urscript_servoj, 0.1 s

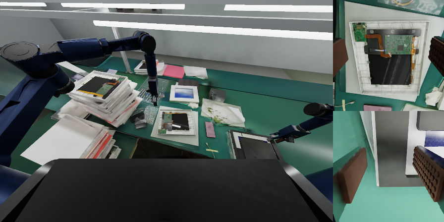R joints -54 -5 -89 -53 -39 -7, 283 -781 46, 0 1 -100, 20 98 1, 47. L joints -15 77 -53 70 -87 35, 468 72 268, 0 -1 -100, 100 -2 0, 74. Torso joints 45. Base. Camera 21 -1 721, 63 1 -78, 0 -100 -1
servoj([-0.9371, -0.0919, -1.5616, -0.9282, -0.6793, -0.1202]) # right
rq_move(97) # right
servoj([-0.2610, 1.3407, -0.9205, 1.2253, -1.5152, 0.6180]) # left
rq_move(4) # left
set_torso([0.045])
set_base([0.000, 0.000, 0.0000])

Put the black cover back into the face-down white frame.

servoj([-0.9359, -0.0949, -1.5652, -0.9282, -0.6810, -0.1200]) # right
rq_move(96) # right
rq_move(1) # left
set_base([0.000, 0.000, 0.0003])
